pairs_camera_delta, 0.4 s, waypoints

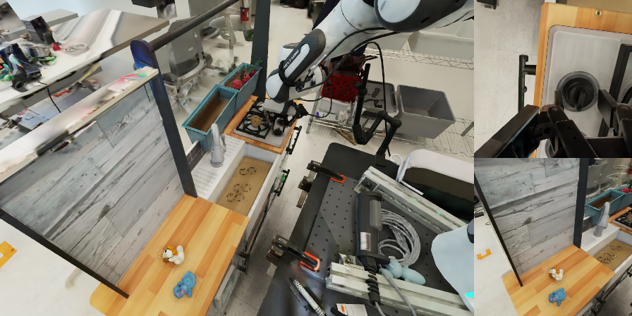R 177 -126 999, 0 68 74, -95 -23 20, 42. Camera 807, 0 -67 -74

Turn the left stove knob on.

position x=+0 y=+0 z=-1 rotation rx=+0.0 ry=-0.4 rz=-0.4 grip=-42
